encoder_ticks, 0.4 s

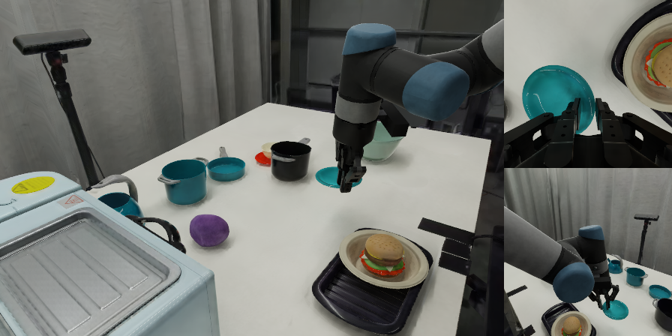R joints -209 -80 123 -141 -95 118, 489 -139 133, 8 -14 -99, -53 83 -17, 18. Camera 334 492 491, 45 -76 -46, -87 -50 -3
-328,1135,3446,443,969,3392,18

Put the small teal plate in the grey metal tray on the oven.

-108,1124,3343,551,962,3430,6
